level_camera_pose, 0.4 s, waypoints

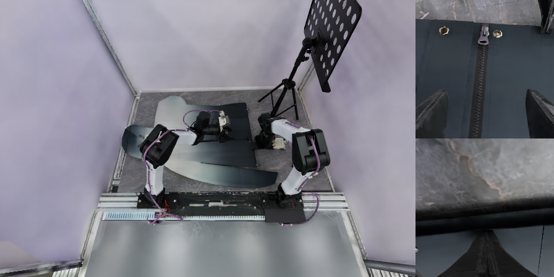R 230 916 453, -4 100 -2, -10 -3 -99, 0. L 100 843 509, 97 24 10, 11 -1 -99, 50. Camera 944, -3 87 50, 100 3 0
R558729363496600498490497401000 L525711377597524510511499401050

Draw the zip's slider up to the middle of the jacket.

R560730362500600496489496401000 L530715378597525508509498400038
